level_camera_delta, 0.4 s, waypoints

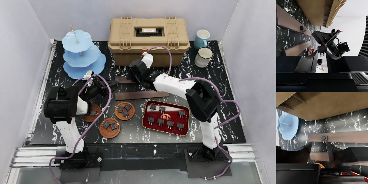R -17 859 587, -22 62 76, 93 37 -4, 58. L -117 823 513, 77 2 64, -1 -100 4, 30. Camera 946, 0 87 49, 100 0 0

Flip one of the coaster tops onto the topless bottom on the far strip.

R479470490503497554501 L500500500500500500489
